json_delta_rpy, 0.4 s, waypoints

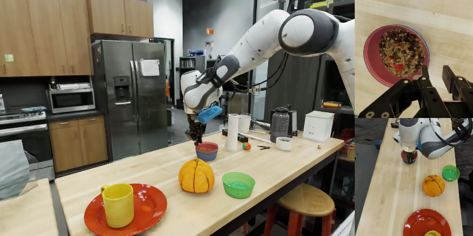R 654 10 104, 4 -20 -98, -17 96 -20, 26. Camera -49 645 463, 78 -57 -24, -59 -81 -2

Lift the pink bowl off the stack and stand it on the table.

{"arm": {"position": {"x": 2.2, "y": -11.8, "z": -34.2}, "rotation": {"roll": -0.2, "pitch": 0.0, "yaw": -0.3}, "grip": 0.31}}
